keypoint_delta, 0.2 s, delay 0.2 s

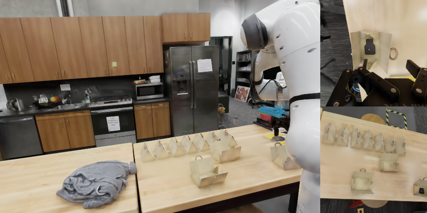R 605 422 796, 1 100 -8, -12 8 99, 89. Camera 539, -2 25 97, 100 7 0

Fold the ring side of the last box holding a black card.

R503550492498500504500499495
